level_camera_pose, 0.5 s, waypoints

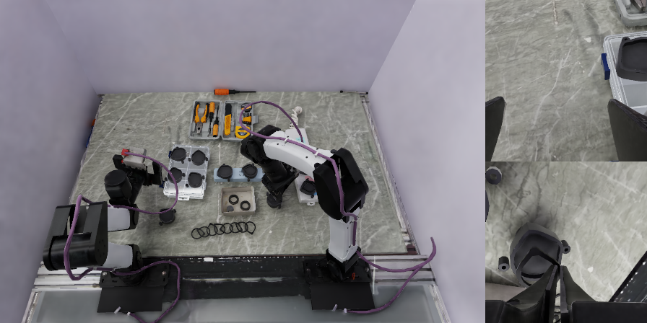R 128 877 408, 43 90 -9, 47 -31 -82, 4. L -312 863 523, 13 18 98, 99 7 -14, 88. Camera 953, 1 85 52, 100 -1 0
R532719352543590491547469418004 L422716381513518598599507486088

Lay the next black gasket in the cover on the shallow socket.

R533722351544589490547468418000 L422716381513518598599508486088
